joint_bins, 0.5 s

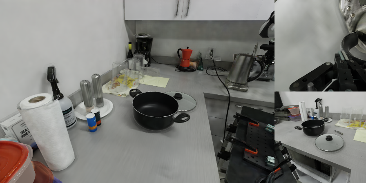R joints -63 36 -20 -92 14 129 22, 125 -692 182, 0 -4 -100, 95 -33 1, 0. Camera 254 646 492, 56 -68 -48, -77 -64 1

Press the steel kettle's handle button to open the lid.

113 136 144 138 126 149 58 0
